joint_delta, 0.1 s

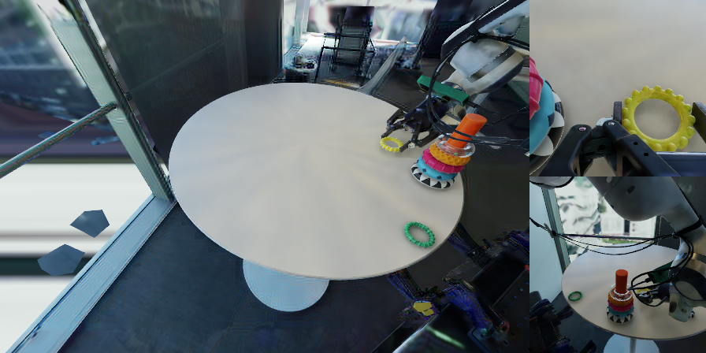R joints -24 48 -10 -93 53 97 32, 563 -139 29, 4 82 -58, 100 -4 2, 68. Camera 279 494 462, 60 -34 -72, -50 -87 0

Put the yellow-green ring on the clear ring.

R503383484432492467550488
